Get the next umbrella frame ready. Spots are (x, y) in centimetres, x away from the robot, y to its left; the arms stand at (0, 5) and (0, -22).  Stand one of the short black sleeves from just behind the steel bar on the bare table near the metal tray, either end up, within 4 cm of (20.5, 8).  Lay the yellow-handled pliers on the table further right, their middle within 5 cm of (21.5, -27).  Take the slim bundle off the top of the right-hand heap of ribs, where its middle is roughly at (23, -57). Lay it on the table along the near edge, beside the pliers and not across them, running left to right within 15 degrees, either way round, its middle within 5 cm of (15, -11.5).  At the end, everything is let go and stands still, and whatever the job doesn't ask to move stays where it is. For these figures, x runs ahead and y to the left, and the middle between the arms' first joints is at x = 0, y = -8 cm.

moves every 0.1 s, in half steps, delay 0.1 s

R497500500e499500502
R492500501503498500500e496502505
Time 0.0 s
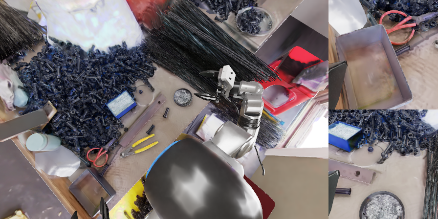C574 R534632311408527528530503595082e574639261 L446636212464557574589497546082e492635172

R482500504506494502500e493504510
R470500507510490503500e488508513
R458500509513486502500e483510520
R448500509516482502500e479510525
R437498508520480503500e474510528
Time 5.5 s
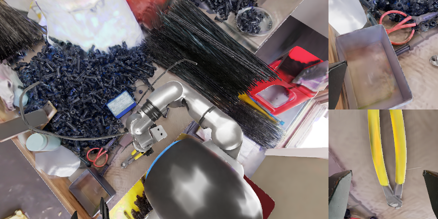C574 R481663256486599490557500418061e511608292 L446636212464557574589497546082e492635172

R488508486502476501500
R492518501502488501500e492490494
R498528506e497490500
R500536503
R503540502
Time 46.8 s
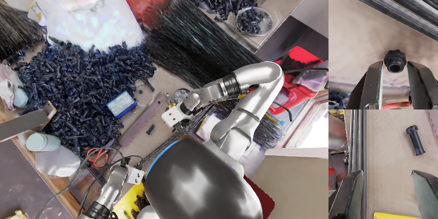C574 R509650274451576458438503579041e570593298 L458672237478597508462500407027e455606195

hold
hold
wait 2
L500464500
L500428500
L506402499
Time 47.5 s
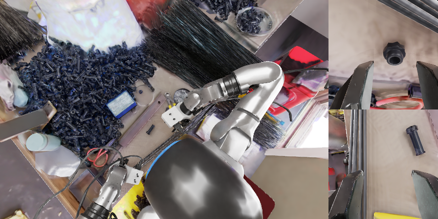C574 R509650274451576458438503579041e570593298 L457669237477597509462500407036e455604194

L513402500
L514438498498502496500
L511474498496502495500
L507498498
hold
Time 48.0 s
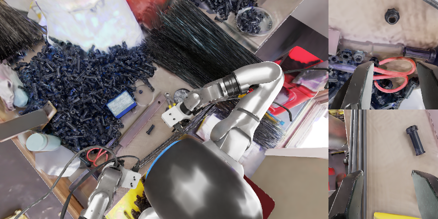C574 R509650274451576458438503579041e570593298 L458654237478597509462500408036e457597190

hold
hold
hold
hold
hold
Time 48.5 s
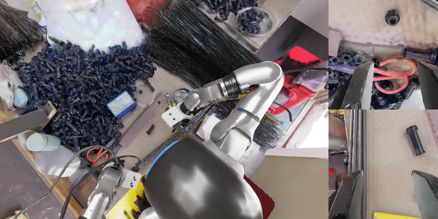C574 R509650274451576458438503579041e570593298 L458654237479597508462499408036e457597190

hold
hold
hold
hold
hold
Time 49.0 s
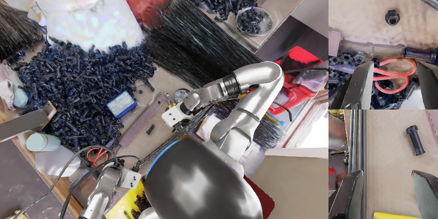C574 R509650274451576458438503579041e570593298 L458654237479597508462500408036e457597190

hold
hold
hold
hold
hold
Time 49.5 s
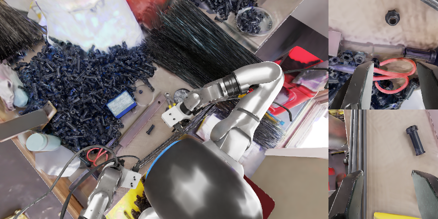C574 R509650274451576458438503579041e570593298 L458654237479597508462499408036e457597190

done
